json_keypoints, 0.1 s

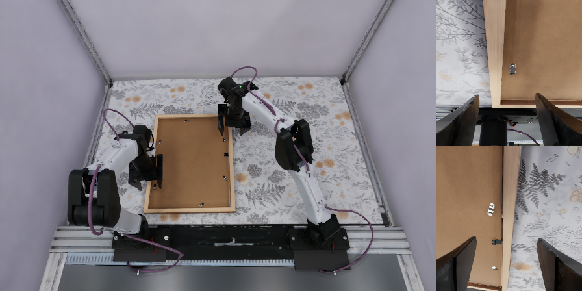R 404 -14 68, 15 13 -98, 6 -99 -12, 72. L 183 292 49, -5 -1 -100, 11 -99 0, 67. Camera -158 19 959, 49 2 -87, 1 -100 -2
{"right": {"points": [385.7, -29.1, 186.0, 400.6, 31.6, 73.8, 406.5, -59.4, 62.9]}, "left": {"points": [188.9, 293.1, 169.0, 187.6, 248.9, 49.2, 178.3, 335.5, 49.0]}}

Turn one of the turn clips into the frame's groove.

{"right": {"points": [396.4, -15.0, 167.1, 404.3, 38.9, 50.6, 406.9, -53.3, 44.8]}, "left": {"points": [192.2, 301.1, 169.2, 191.9, 258.3, 48.8, 189.7, 346.5, 49.7]}}
